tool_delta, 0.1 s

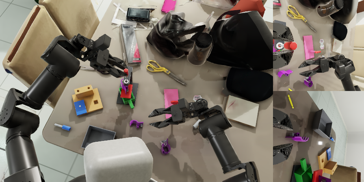R 86 1091 351, -89 46 -7, -9 0 100, 33. L -36 896 508, 75 65 -10, -14 0 -99, 19. Camera 1164, 1 91 42, 100 -1 0

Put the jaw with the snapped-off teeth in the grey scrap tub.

R502501500500500500501 L500500500500500500481
